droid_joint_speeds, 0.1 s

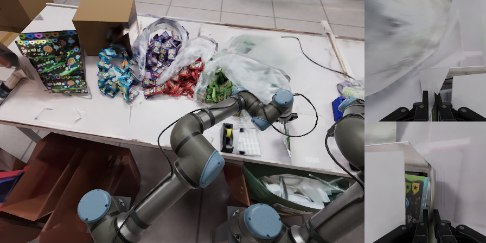R joints -132 -128 -79 -77 116 -51, 473 -752 68, 15 46 -87, 13 -88 -45, 10. L joints -138 -153 -40 -50 84 -49, 524 -528 91, 24 -43 -87, -7 -90 42, 12. Camera -130 -6 1026, 54 2 -84, 8 -100 3

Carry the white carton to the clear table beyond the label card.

[-0.02, -0.12, 0.03, 0.07, 0.00, -0.02, 1.00, -0.01, -0.11, 0.09, 0.02, 0.01, -0.01, 1.00]
